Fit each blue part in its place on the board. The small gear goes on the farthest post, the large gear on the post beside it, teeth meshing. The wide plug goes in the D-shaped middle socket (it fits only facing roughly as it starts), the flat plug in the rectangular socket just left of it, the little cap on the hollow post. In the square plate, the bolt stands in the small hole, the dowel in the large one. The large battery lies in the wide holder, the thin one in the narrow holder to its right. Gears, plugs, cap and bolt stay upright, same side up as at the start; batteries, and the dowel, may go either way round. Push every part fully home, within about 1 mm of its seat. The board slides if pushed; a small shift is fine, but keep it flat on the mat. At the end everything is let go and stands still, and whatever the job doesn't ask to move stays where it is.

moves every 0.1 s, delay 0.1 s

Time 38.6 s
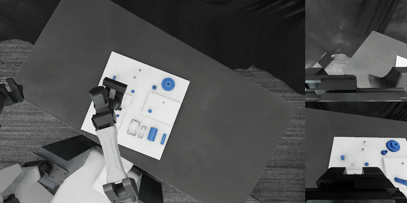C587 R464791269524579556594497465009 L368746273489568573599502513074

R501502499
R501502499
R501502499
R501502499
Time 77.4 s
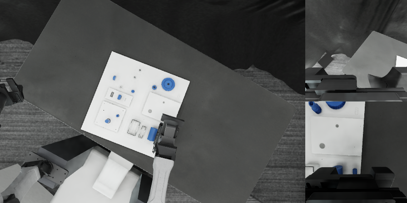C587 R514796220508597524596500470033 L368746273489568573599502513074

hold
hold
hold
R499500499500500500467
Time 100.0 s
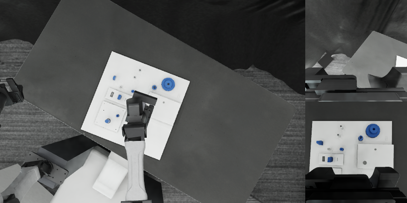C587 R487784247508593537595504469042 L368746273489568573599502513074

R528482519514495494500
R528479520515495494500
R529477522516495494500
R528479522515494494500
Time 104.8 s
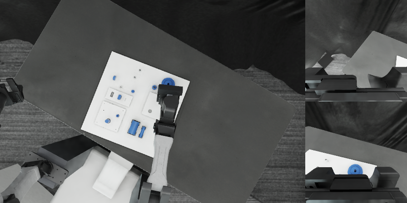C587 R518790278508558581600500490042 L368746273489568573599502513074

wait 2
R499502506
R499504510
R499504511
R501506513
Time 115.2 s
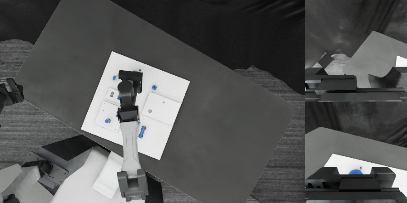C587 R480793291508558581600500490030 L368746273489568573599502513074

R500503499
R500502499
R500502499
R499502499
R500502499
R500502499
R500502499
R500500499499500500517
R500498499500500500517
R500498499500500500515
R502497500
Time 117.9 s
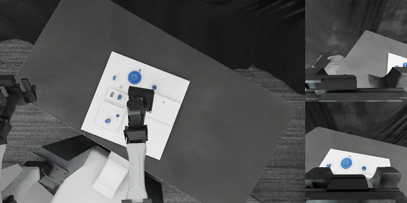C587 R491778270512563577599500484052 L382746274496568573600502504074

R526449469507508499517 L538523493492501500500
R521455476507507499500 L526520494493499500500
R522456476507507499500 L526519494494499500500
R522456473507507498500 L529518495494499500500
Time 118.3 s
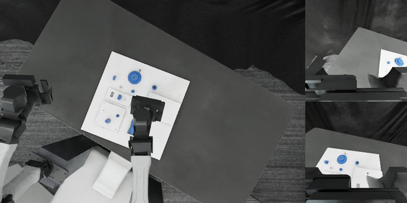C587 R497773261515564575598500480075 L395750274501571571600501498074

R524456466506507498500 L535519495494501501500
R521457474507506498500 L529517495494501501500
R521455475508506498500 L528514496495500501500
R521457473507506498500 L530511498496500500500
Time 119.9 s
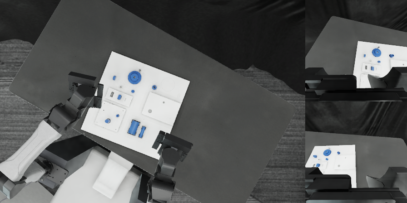C587 R521756225528569567592501462074 L440764270512581558598500479074

R519467462503503496500 L540508501497502501500
R517468469505503496500 L532508499497502501500
R515470472505503495500 L531509497497502501500
R512473474504502496500 L532510497496502502500
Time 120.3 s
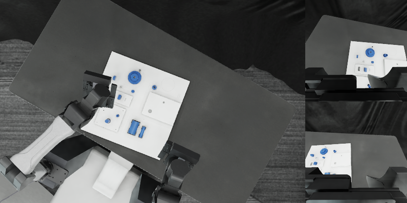C587 R527752215530570565591500458074 L452767270515582555597500475074

R513474472503502496500 L539510499496503501500
R511475477504502496500 L532509498497503501500
R509474482505501495500 L530514496497503502500
R506473488506500494500 L529517495496503502500
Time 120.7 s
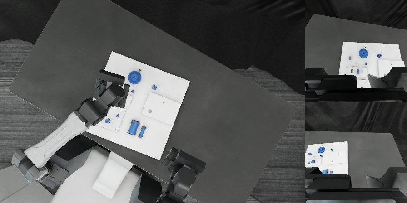C587 R530751209530572562590501456074 L463769271516583553596500471074

R505473490506500494500 L533518498496503501500
R505473491506501494500 L528516496496503501500
R506472493507501493500 L521517495496503501500
R505472496508501493500 L516515496496502501500
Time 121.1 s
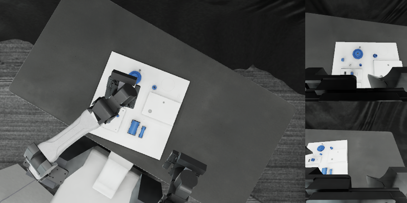C587 R530751207529574561590501457074 L471774271517585550595500468074

R505471497508501493500 L514515497497502501500
R505471498508501493500 L513515497497502500500
R505472498508501493500 L511513496497502500500
R505473499508501493500 L509511497
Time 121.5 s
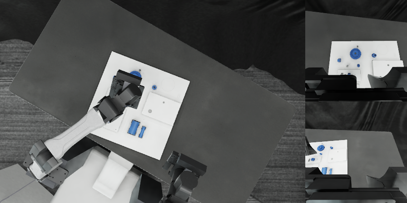C587 R530750206529573562590500457074 L474778270517586548594501466074

R505479500506501495500 L508511499
R504488502504501497500 L508511499
R504497502 L508511499
R503502502 L507513499
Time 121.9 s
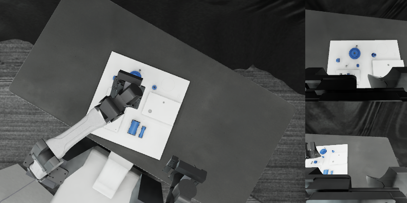C587 R530744206532567567590500457074 L475779270517586548594500466074

R502502501 L505516498
R501503501 L504516497
R501503501 L503516496
R500504500 L504514496
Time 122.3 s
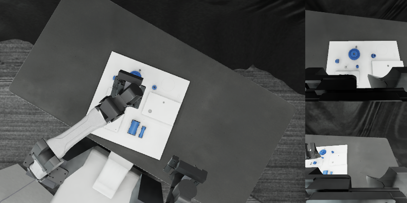C587 R531743206533566567590499456074 L476780271518586548594500466074

R500504500 L504513497
R499504500 L504512496
R499504499 L503512496
R499504499 L503511496
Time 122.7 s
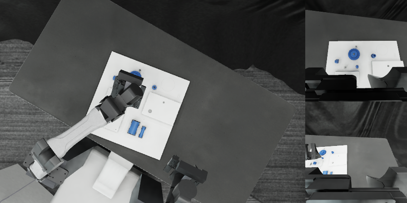C587 R531743207533566567590499456074 L476781271518586548594500465074

R499504499 L501508497
R499504500 L501503499
R499504500
R500503500 L501498501
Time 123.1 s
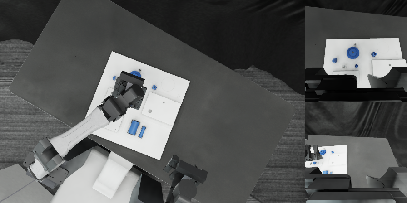C587 R531744206533567567590499456074 L476784270517587546594500465074

L500498501
L500498501
L500498501
L500498501
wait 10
L500504505501500500460
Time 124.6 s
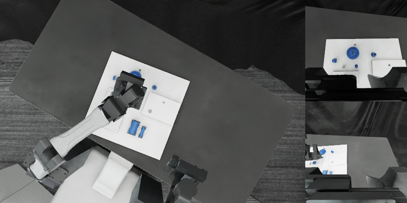C587 R531744206533567566590499456074 L476784270518587546594500465074

L500509510501499500460
L502516513501499500469
L503522515500499500491
L503522515500499500509
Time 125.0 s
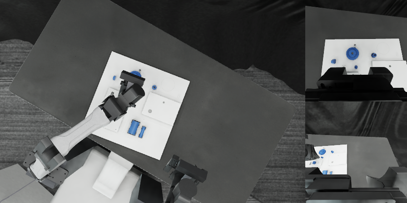C587 R531744206533567566590499456074 L477787271517587546594500465032

L503516514
L504510511
L506506510502501498500
L505507509502501498500
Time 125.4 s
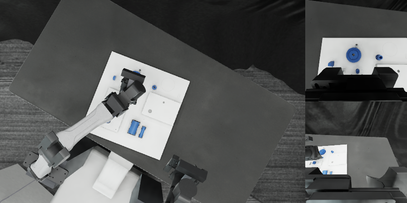C587 R531744206533567566590499456074 L477792273516588546594500467031

L504509508
L502510507
L501511506
L500512505
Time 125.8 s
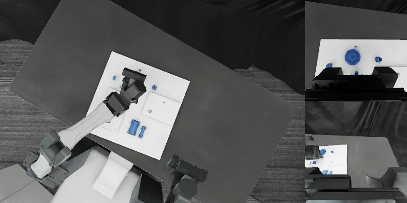C587 R531744206533567566590499456074 L478793275517587547594499467031

L499510504
L498509503
L497508502
L497508502
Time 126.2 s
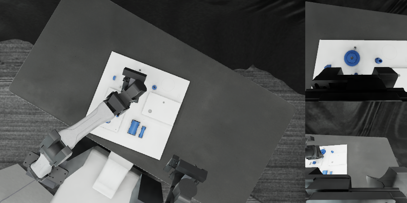C587 R531744206533567566590499456074 L479794275518586547594499467031

L497508501
L497508501
L496508501
L497507500
L497505499
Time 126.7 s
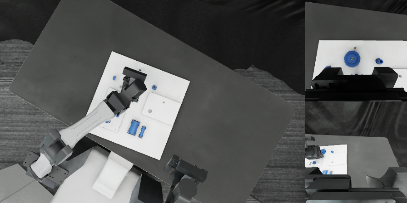C587 R531744206533567566590499456074 L479795276518586547594499466031

L499503498
L499501498
hold
hold
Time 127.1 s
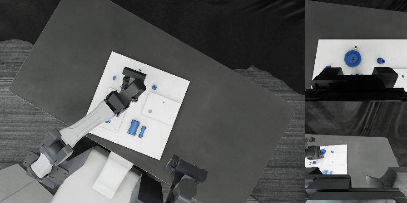C587 R531744206533567566590499456074 L478796276517587547594500466031

hold
hold
hold
L501499500500500500469
L501499500500500500469
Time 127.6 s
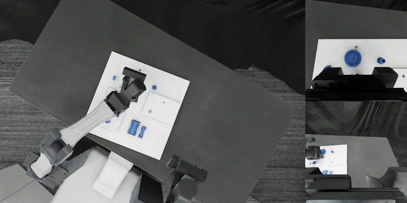C587 R531744206533567566590499456074 L478796276517587547594500466024

L501499500500500500483
L501499500500500500489
L501499500500500500489
L501499500500500500489
L503488502502500498490
L505478504504500495490
L505466505506500493490
L506454506507500491490
L496448507507500492490
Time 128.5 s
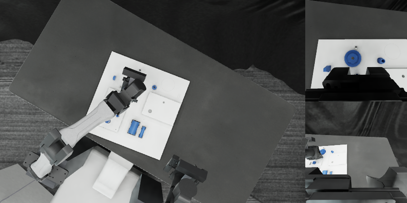C587 R531744206533567566590499456074 L478795276518586547594499466011

L486446508507500493490
L471459509505500496490
L462474510504500498490
L470485508
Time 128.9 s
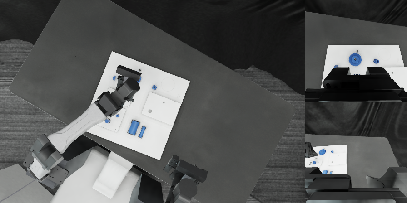C587 R531744206533567566590499456074 L472783278522583551594496466011

L477491506
L484490505503502498490
L490494503503502497490
L496494503504501496490
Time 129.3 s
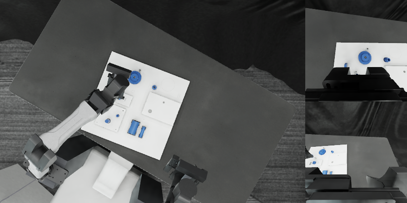C587 R531744206533567566590499456074 L465786279519585550594498466011

L500494506505500496490
L501494505505500496490
L502492505505500496490
L502494505504500496490
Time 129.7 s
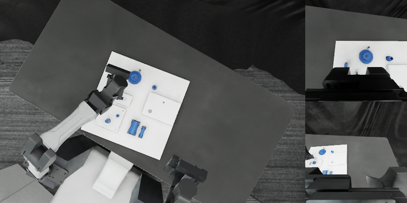C587 R531744206533567566590499456074 L464789279520584550594498466011

L501494504504500497490
L501493504503500497490
L501495503503500497490
L501496503503500497490
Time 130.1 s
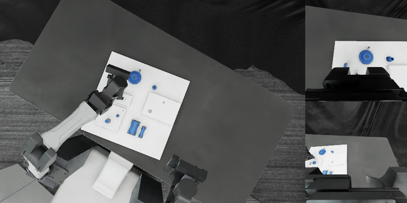C587 R531744206533567566590499456074 L465791279521583551594497466011

L500497503502500498490
L499495502
L500493503502500498490
L500493503502500498490
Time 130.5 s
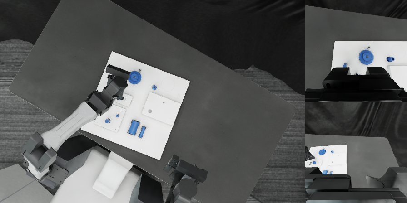C587 R531744206533567566590499456074 L465791279521583551594497466011

L500493503
L500493503
L499494502
L499494502
L499494501
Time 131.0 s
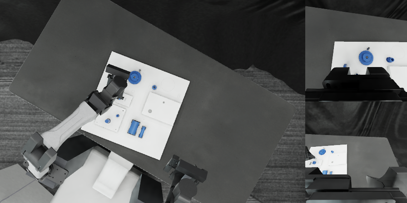C587 R531744206533567566590499456074 L465792280522583552594497466011

L500493501
L501493500
L501496500
hold
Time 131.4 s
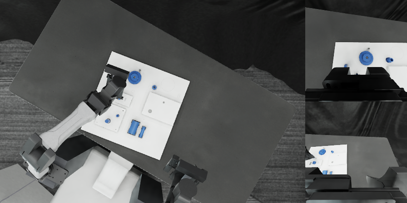C587 R531744206533567566590499456074 L465790280523582553594496466011

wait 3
L499504499
L499506499
L499508498499500501490
L499509499498500502490
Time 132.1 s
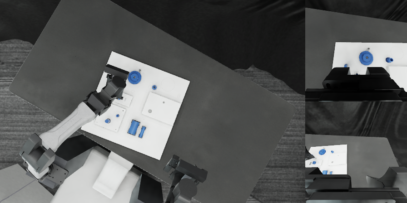C587 R531744206533567566590499456074 L464790280523582553594496466011

L500507500
L500507500
L500506500
L500507500
L500507500
L500506500
L500506500
L500506500
L500506500
L500504500
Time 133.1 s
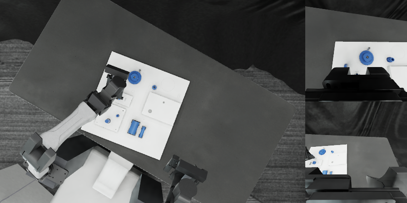C587 R531744206533567566590499456074 L464792280522583552594496466011

hold
hold
hold
hold
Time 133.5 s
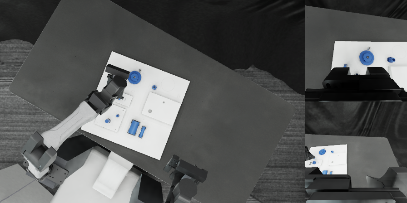C587 R531744206533567566590499456074 L465792280522583552594497466011

L500500500501500500490
L501500501
L501502501
L501504501
L501505500
L501507500500500500490
L501506500
L500505500
L500504500
L500503500
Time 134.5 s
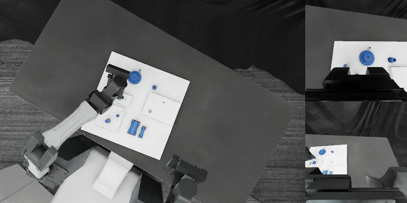C587 R531744206533567566590499456074 L465793280522583552594497466011

L500503500
L500503500
L500503499
L500503499
L500503499
L500503499
L500502499
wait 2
L500500499500500500519
L500498500500500500519
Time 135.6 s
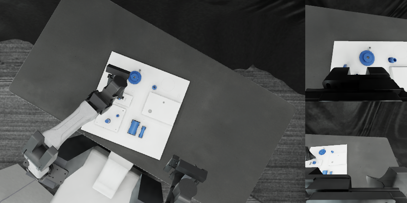C587 R531744206533567566590499456074 L465793280522583552594497466011

L500498500500500500518
L501497501
L503483503503500497500
L505470505505500495500
L506458505507500493500
L506447506509500491500
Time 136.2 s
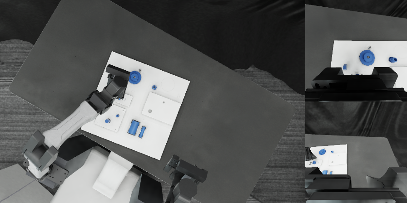C587 R531744206533567566590499456074 L465794280522583552594497466030

L494448514505499495500
L484456519500498500500
L477468521496497504500
L477484517494497506495
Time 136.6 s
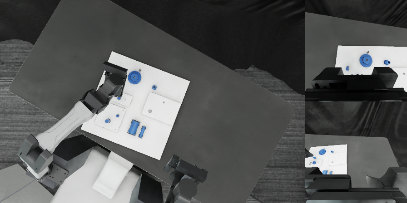C587 R531744206533567566590499456074 L463784284524580555594494467030

L481503507492498507495
L485516498491500508500
L488515496492500507500
L493504499495500505500
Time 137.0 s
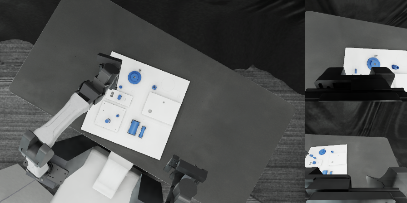C587 R531744206533567566590499456074 L457785288517584551596498471024

L498496502
L500492505
L500494505
L500494505
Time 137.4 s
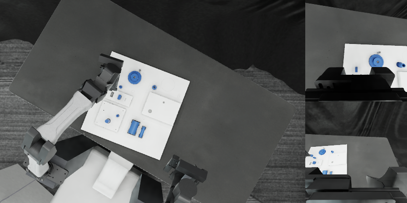C587 R531744206533567566590499456074 L457788287515587547595500470024

L500497505
L500499505
L500499505
L500498504
L499497504
L498498503
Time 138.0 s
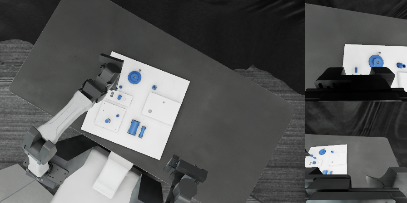C587 R531744206533567566590499456074 L457789287515587547595500470024

L498497503
L499498503
L499497503
L499497503
L499497502
L500497502
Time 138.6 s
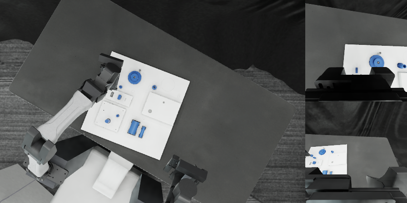C587 R531744206533567566590499456074 L457789287515587547595500470024

L501497501
L501497501
L501497501
L501498501
L501498501
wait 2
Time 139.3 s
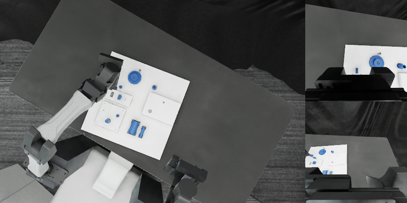C587 R531744206533567566590499456074 L457788288515586548595500470024

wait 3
L500504502
L501507504
L501507504
L500507504
